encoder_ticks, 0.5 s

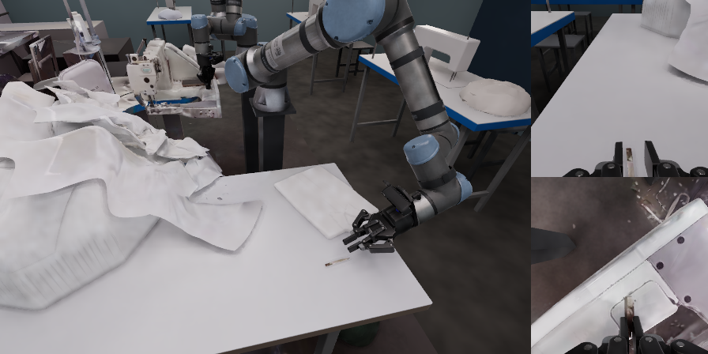R joints -26 -99 -154 -18 90 -79, 242 -108 85, -1 1 -100, 61 79 0, 7. L joints 37 -150 -82 -88 40 146, -62 946 28, 90 8 -42, 9 -100 0, 22. Camera 251 1348 616, -17 -77 -62, -98 21 0
1754,927,299,1849,3076,1155,7,2474,346,1121,1050,2503,3708,22

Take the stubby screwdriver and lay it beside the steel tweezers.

1741,1053,402,1722,3168,1475,0,2474,346,1121,1050,2503,3708,22
